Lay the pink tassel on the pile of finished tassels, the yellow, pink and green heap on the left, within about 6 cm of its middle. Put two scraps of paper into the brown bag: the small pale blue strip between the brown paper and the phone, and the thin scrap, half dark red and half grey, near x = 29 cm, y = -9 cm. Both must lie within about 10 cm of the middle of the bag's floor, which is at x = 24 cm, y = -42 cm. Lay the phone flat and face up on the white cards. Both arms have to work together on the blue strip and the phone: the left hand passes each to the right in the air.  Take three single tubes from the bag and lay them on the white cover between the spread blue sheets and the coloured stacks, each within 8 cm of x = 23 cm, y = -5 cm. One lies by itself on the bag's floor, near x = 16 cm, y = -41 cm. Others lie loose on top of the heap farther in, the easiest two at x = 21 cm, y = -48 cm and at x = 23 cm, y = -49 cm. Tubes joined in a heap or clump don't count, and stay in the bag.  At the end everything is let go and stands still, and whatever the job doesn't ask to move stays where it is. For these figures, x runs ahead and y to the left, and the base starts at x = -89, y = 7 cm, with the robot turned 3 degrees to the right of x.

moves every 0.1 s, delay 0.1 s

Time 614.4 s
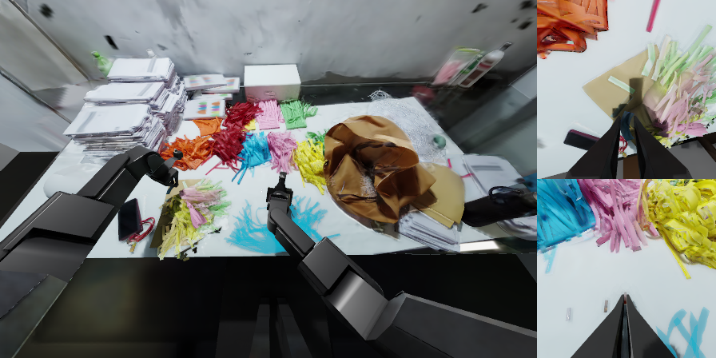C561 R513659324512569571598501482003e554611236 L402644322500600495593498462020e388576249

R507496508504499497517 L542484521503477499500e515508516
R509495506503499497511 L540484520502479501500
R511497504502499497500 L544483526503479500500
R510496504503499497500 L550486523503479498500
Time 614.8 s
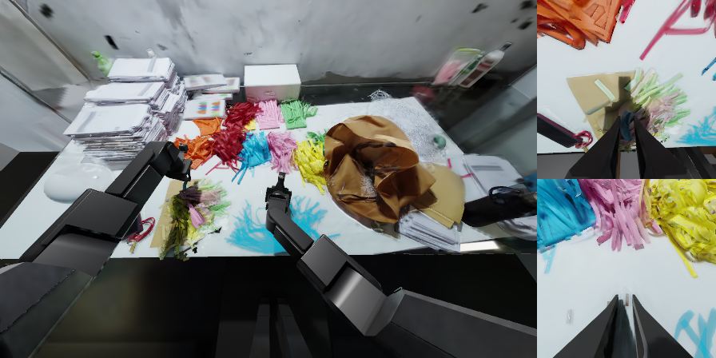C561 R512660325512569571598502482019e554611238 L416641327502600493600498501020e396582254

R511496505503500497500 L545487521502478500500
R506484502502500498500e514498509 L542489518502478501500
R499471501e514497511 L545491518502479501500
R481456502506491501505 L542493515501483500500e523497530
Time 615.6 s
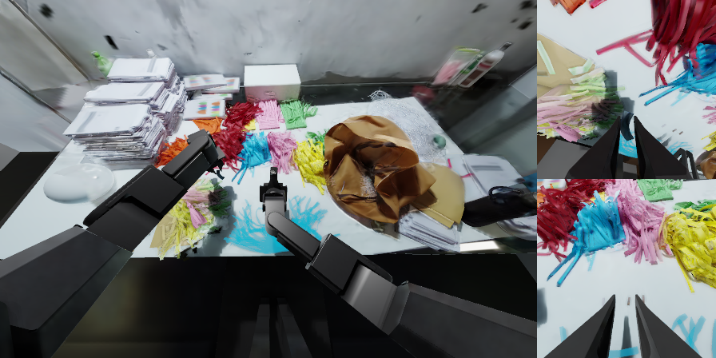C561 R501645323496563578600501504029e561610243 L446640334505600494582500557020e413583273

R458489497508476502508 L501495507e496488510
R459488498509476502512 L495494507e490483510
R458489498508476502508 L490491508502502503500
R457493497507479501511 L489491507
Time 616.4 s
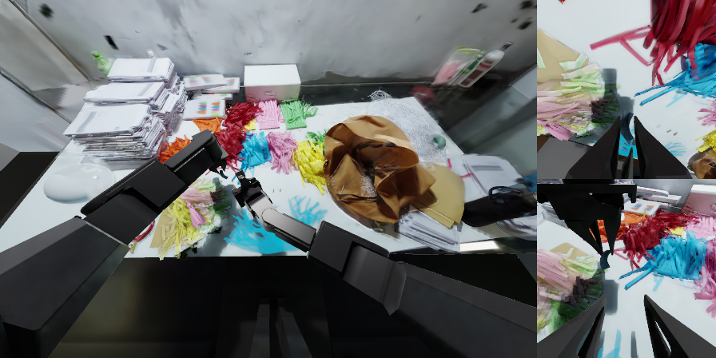C561 R468640321450548572582499558053e561606255 L447640336505600494581500559020e412579278

R471497497 L503498499
R486499499 L504502497
R493499500 L502503497
R496497500 L501502498
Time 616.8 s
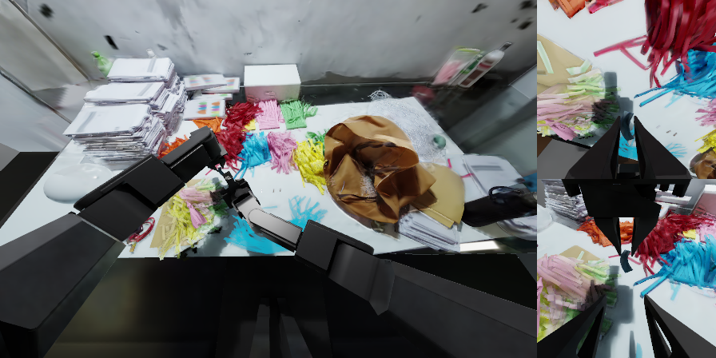C561 R459639320448548571580500559053e553605256 L447638337504600495581500558020e411577279

R496497500
R496496500 Le497494502
R496496500 Le497495502
R496496500 L497496503
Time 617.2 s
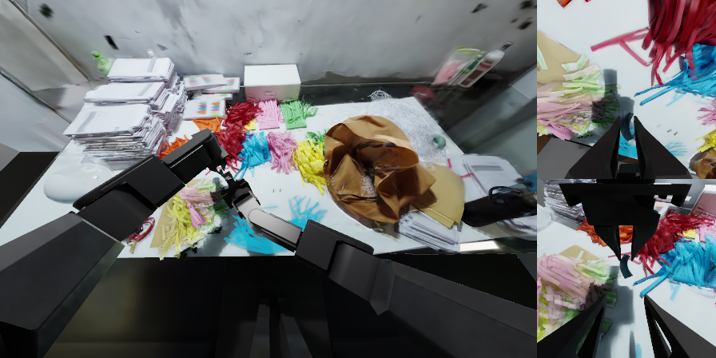C561 R459639320448548571581499559053e553605257 L448640335505600493581500559020e411576279

R496497500 L500496504
R497498500 L501498502
hold
hold
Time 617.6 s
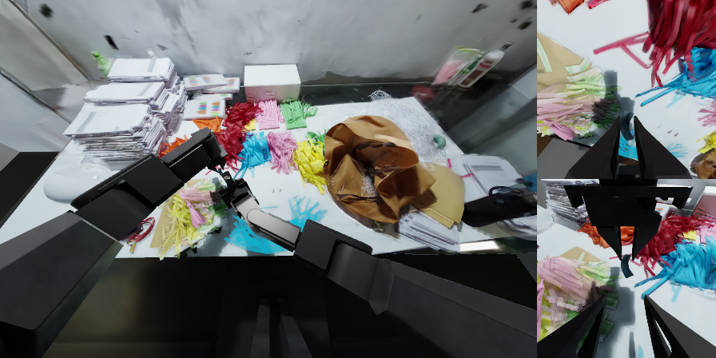C561 R458639320448548571580500559053e552605257 L447639336504600494581500558020e411576280

hold
hold
hold
hold
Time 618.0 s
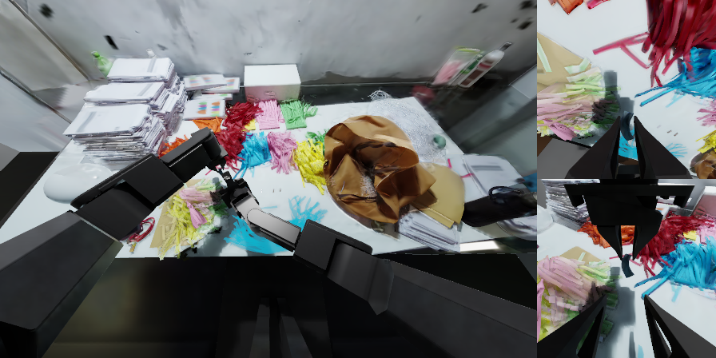C561 R458639320448548571580499559053e552605257 L447639336504600494581500558020e411576280

R495501508
R489503515
R486503521500500501500
R487503521
R494506517
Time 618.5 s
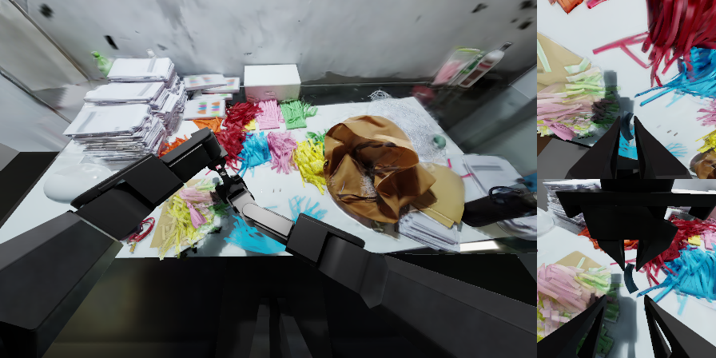C561 R453639326446546571580499561053e547603261 L447639336504600494581500558020e411576280

R499506509
R502504503e501497505
R502502500e503498504
R502500501
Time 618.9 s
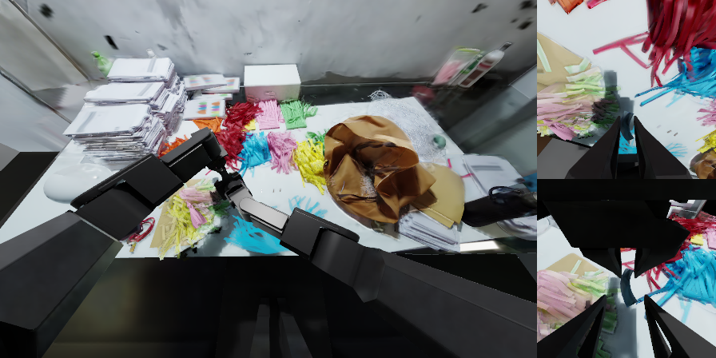C561 R451640329447547571580500560053e544602263 L447639336504600494581500558020e411576280

R504502501
R504503500
R503502500
R503502500
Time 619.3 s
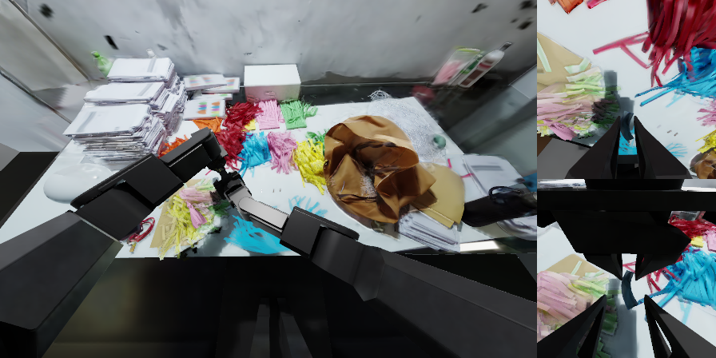C561 R451639329447546571580500560053e544601264 L447639336504600494581500558020e411576280

R503501500
R503501500
R503501500
R502501500
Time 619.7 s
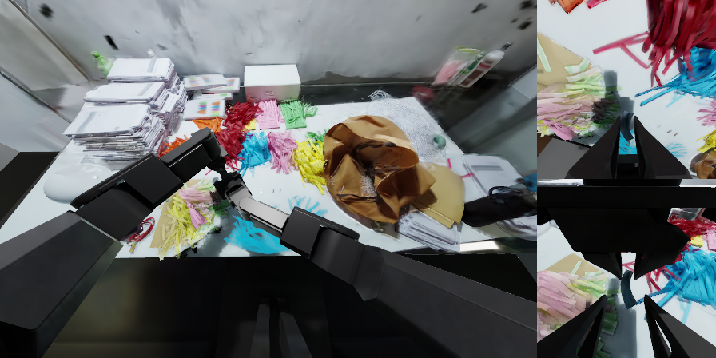C561 R451640329447547571580500560053e544601264 L447639336504600494581500558020e411576280

hold
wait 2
L501499499
L503500497
R499499499500499500495 L503500498
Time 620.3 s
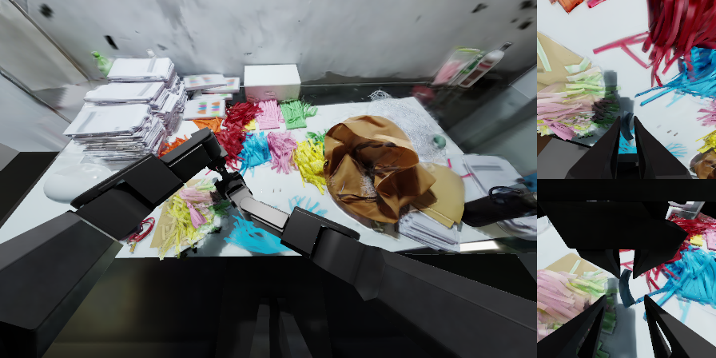C561 R452640329447547571580500560053e545601264 L447639336504600494581500559020e411576280

R499499499500499500495 L502501498
R500499500500500500494 L501501498
R500499500500500500494 L501501498
R499499499500500500494 L500501498
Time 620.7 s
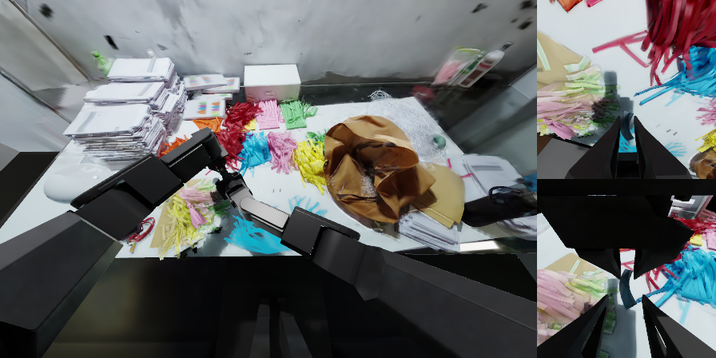C561 R452640329447547571580500560045e545601264 L448638336504600495581500559020e411576280

R499499499500500500494 L500501498
R499499499500500500494 L500501499
R499499500500500500494
R500500500500500500494
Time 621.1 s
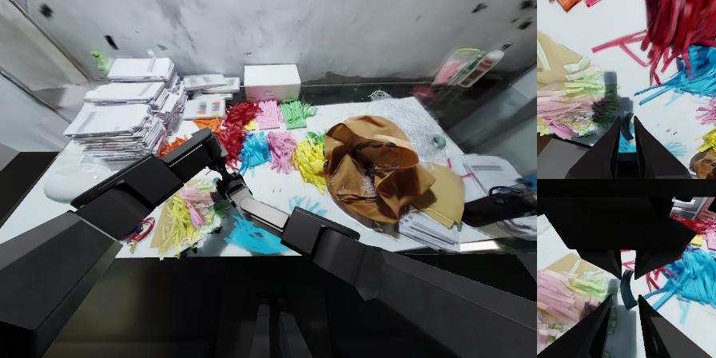C561 R452640329447547571580500560036e545601264 L448638336504600495581500558020e411576280

R499500500500500500494
R500500500500500500494
R500500500500500500494
R499499500500500500494
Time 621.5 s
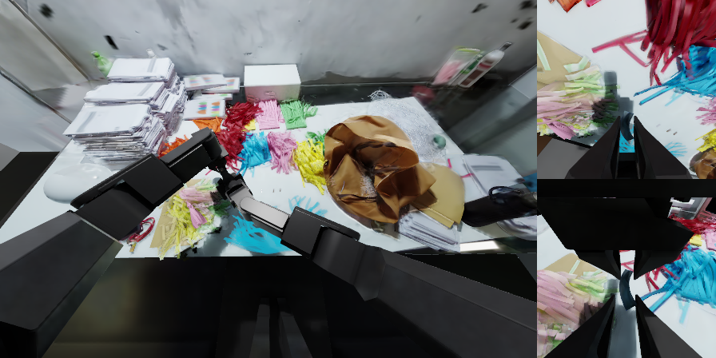C561 R452640329448547571580500559026e545601264 L448638336504600495581500558020e411576280

R498499500500499500494
R498499499500499500494
R498500499500499500494
R499500499500500500494
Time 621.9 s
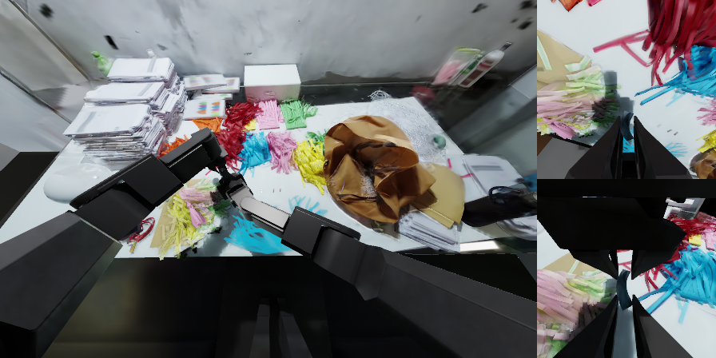C561 R452640329448547571580499560019e545601264 L448639335504600494581500559020e410575280

R499500499500500500495
R499499499500500500495
R499499500500500500507
hold
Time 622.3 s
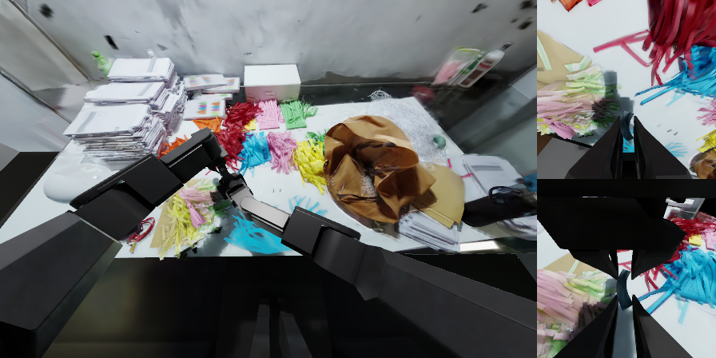C561 R452640329448547571580499560019e545601264 L448639335504600494581500559020e410575280

hold
hold
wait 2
L501500500500500500524
L501500500500500500524
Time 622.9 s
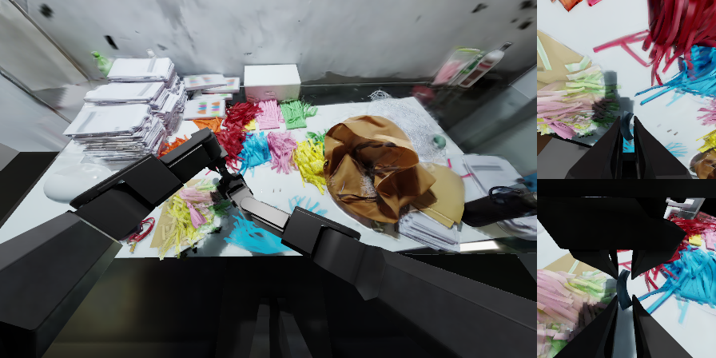C561 R452640329448547571580499560019e545601264 L448639336504600494581500559024e410576280

L501500500500500499515
hold
hold
hold
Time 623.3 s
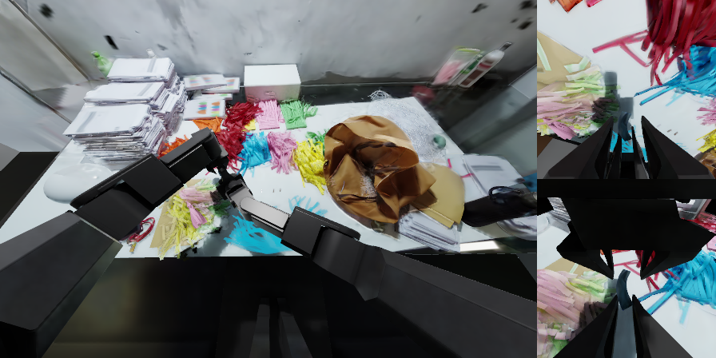C561 R452640329447547571580499560019e545601264 L448638336504600495581500558042e410575280

hold
L491492505
L481484510
L460482506501500501508
L439482501502499503508
R513499494 L431491485502499503513e452473475
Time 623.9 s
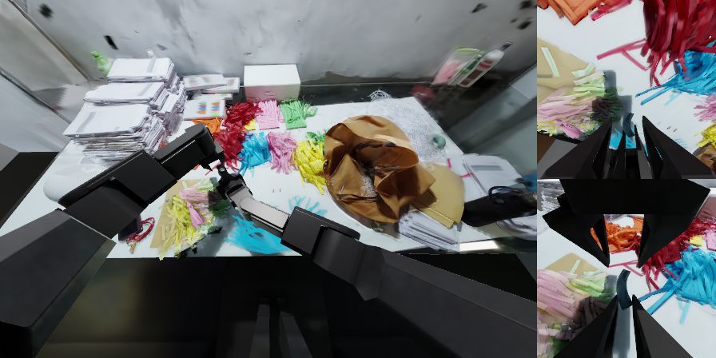C561 R452640329447547571580499560019e546601264 L441635338505600495583499556047e406572278

R525497488e529505496 L439498476502502502510e454477469
R546497484500505500500e544509486 L440501471501504504514
R562503482498508499500 L445504469500503502510
R564502483497514500500 L446501471500503501514
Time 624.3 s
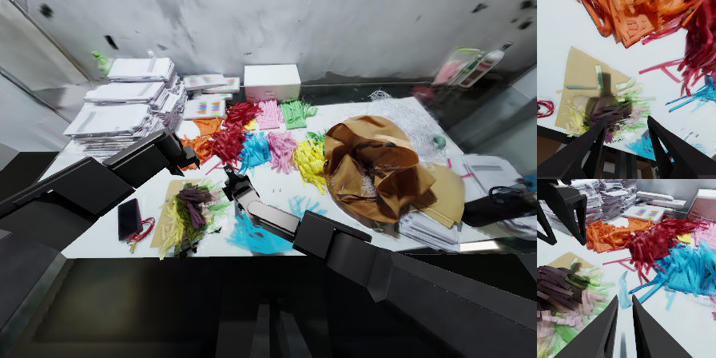C561 R462638326451547573583500556019e554603262 L417634330503600497584499554063e389564267

R563496490497519501500 L443498473501502501510
R559493494497520502500 L441498474502501501514
R561495494498521502500 L441500472501501502510
R565499494497522501500e520507465 L440501471500501502514
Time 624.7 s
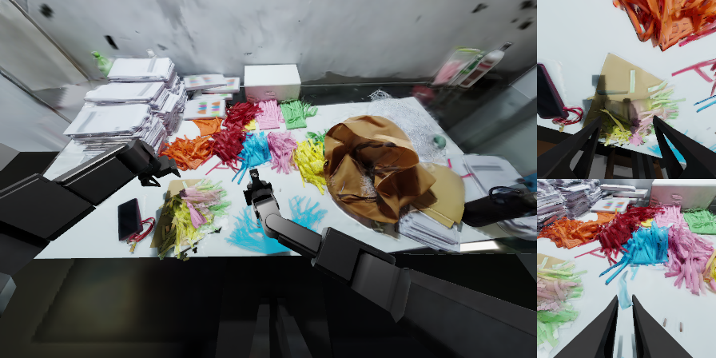C561 R486637322471550581595503532019e565607250 L397635320503600499587498549080e379559253

R566501493496522500500 L438501472500501502510
R565500493496522500500 L433504470500499503511
R565498495497521499500 L433507470499498503507
R565498495497522500500 L436512471498497503506
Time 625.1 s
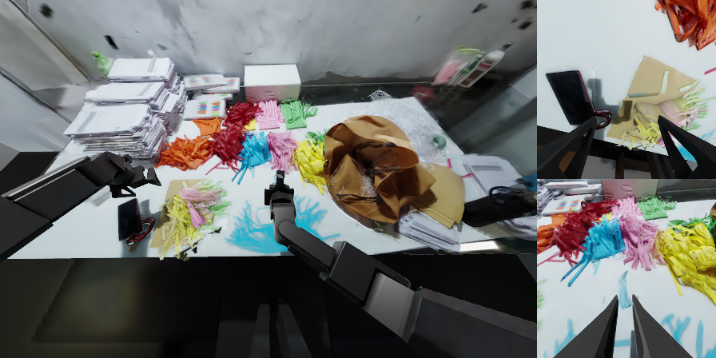C561 R510637320497555583600504500019e570609239 L377637311503600501590497544095e373552244

R565498494497522500500e512501477 L438515473499497502500
R564498494497522500500 L445516476499496502500
R566499493497523500500 L448514477498495503500
R565498495497521499500 L461510483499496502500
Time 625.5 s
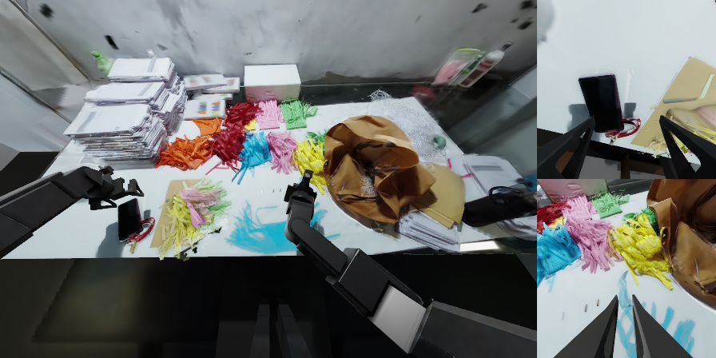C561 R534637318523559577595505468019e574610232 L359644303503600501590497544099e371550240

R567498495497521499500 L469508486498497502500
R565500497498519498500e509499487 L485505493
R561502499498517498500e505500486 L493503497
R557510498497516500500 L497498502
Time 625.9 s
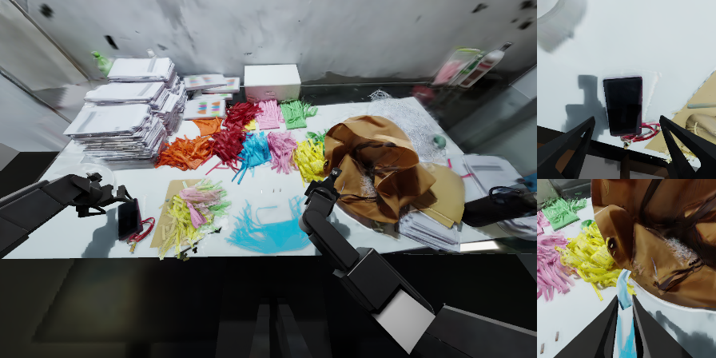C561 R558636317543562566582503443019e577609229 L349647299502600500588499547099e372551241

R549513502498512500500 L497498502
R548516505497509499500 L497498501
R549516507498508498500 L498498501
R551514510499508496500e508497502 L498499501
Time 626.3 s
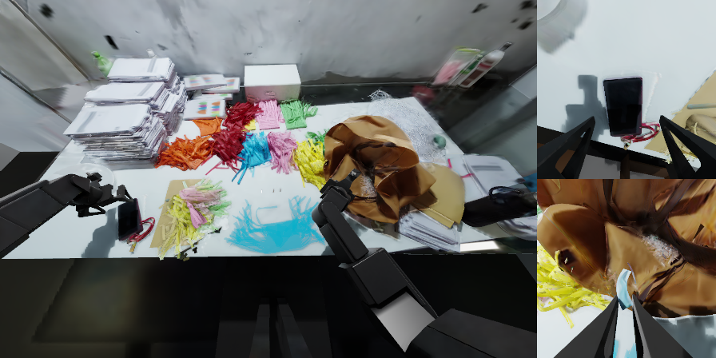C561 R574642317551565556572503431019e578609227 L349647299501600500589499547099e372551241

R550513510498507497500e507497505 L498499500
R537517507498505499500
R528518505499503498500
R521517503499502498500
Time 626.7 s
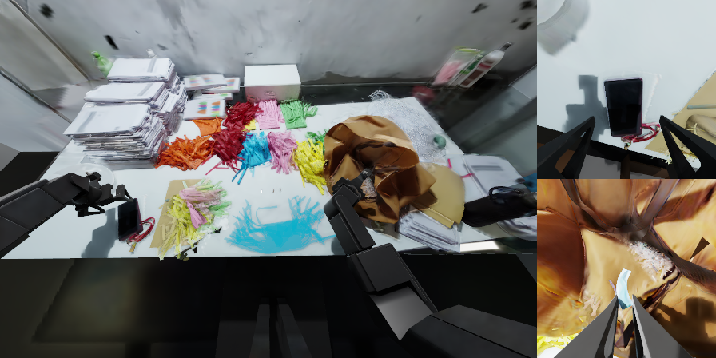C561 R588648321555565553568502426019e580609228 L349647299501600500589499547099e372551241

R517516502
R511509502499501499525
R506503501499501500525
R503499502500501500516
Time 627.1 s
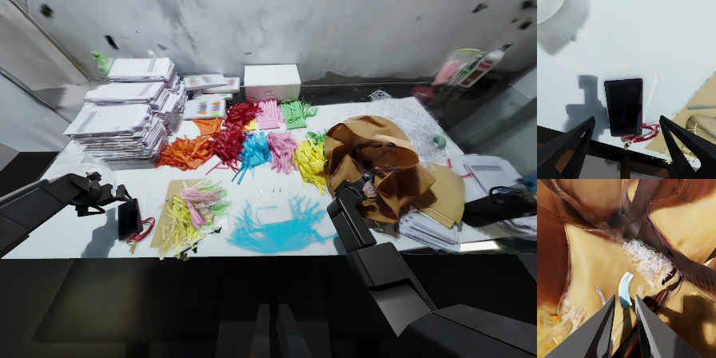C561 R593653321557564551567500426035e580609228 L349647299501600500589499547099e372551241

R503498503
R503498503
R502498503
R502499501
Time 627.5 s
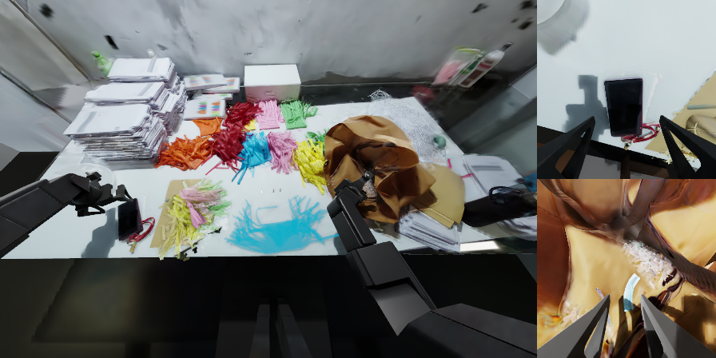C561 R593653322557564551567500426043e580609228 L349647299501600500589499546099e372551241

R498492498
R494483495
R490474497
R488471497502497499500
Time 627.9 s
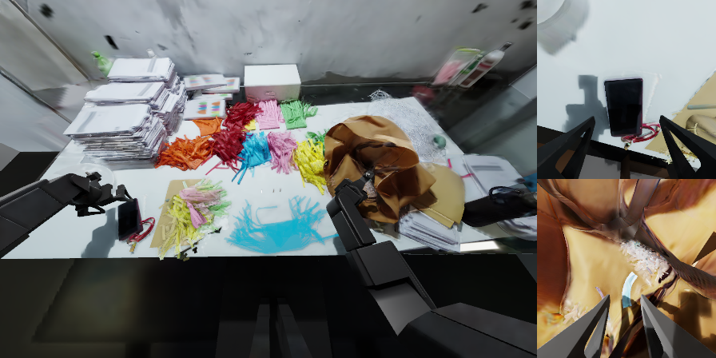C561 R592650320557566549565499424043e580609229 L349647299501600500589499546099e372551241

R493476495502498498500
R497481494
R498490494
R501495496
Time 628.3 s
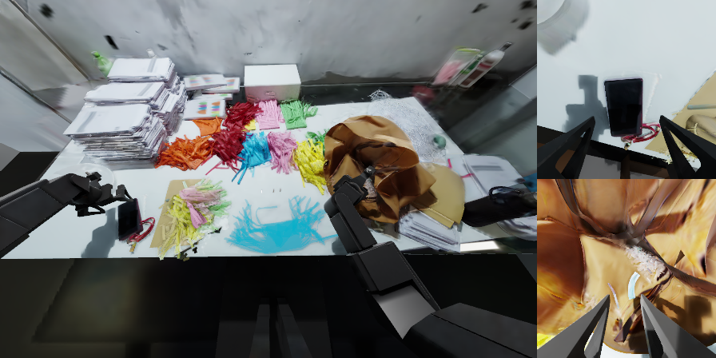C561 R588643320557565550566501425043e581608229 L349647299501600500589499546099e372551241

R504497496
R504498496
R504498497
R504498496
R503498497
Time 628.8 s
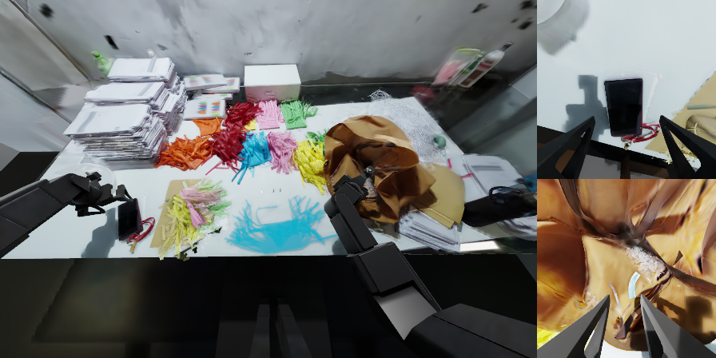C561 R588642319557564551566501425043e582608229 L349647299501600500589499546099e372551241

R501498499
hold
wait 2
L497508505500499500500
L492517509
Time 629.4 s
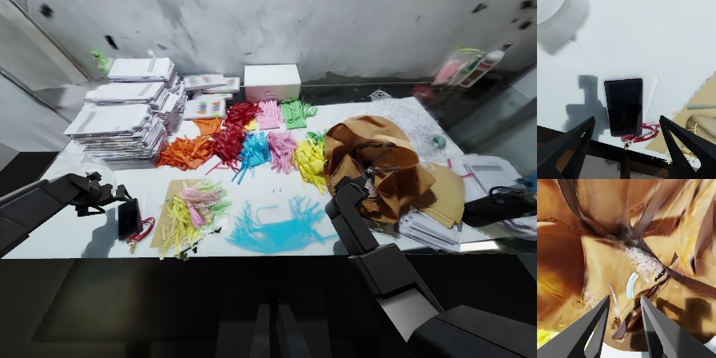C561 R588642319557564551566500425043e582608228 L348647299501600500589499546099e373552242

L492525513501496500500
L492527512500495500500
L492521505499496500500
L492516501499496501500
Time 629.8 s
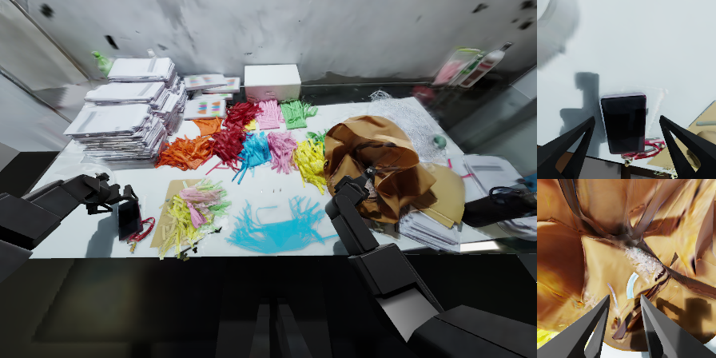C561 R588642319557564551566500425043e582608228 L347656304501600501588498547099e378558250

L493508497
L496502498
L500502502
L501504503
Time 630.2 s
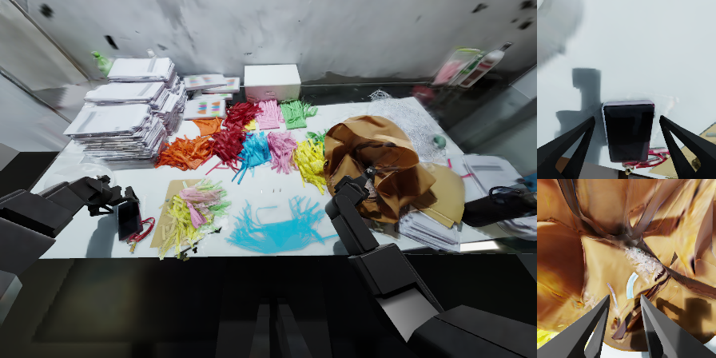C561 R588642319557564551566500425043e582608228 L344659303500600500587500549099e381561255

L501506503
L503507502
L502507502
L501506501
